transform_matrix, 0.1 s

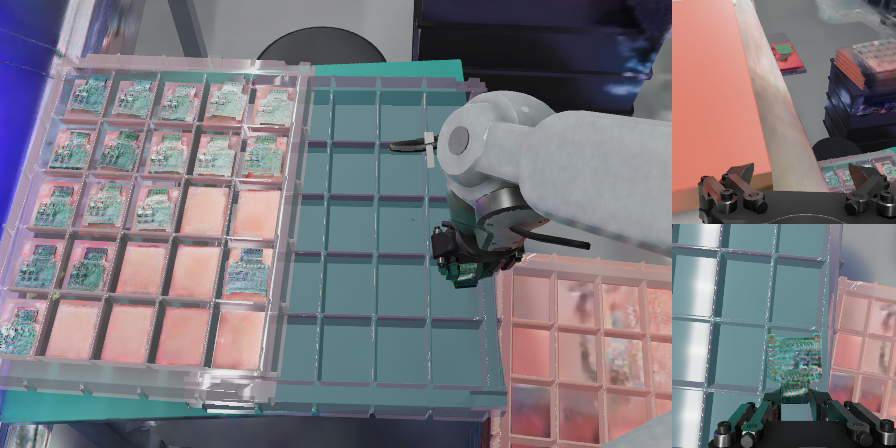R 377 -317 106, 12 -1 -99, 7 -100 2, 27. L 416 321 545, 77 -25 -59, -29 -96 2, 89. Camera 7 -195 902, 48 3 -87, 0 -100 -3
right matrix: 0.991 0.065 0.116 0.377 0.067 -0.998 -0.008 -0.317 0.115 0.015 -0.993 0.106; gripper: 0.027
left matrix: 0.566 -0.291 0.771 0.416 -0.158 -0.957 -0.245 0.321 0.809 0.017 -0.587 0.545; gripper: 0.089

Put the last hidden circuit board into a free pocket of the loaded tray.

right matrix: 0.893 0.433 0.121 0.376 0.436 -0.900 -0.005 -0.316 0.107 0.057 -0.993 0.107; gripper: 0.016
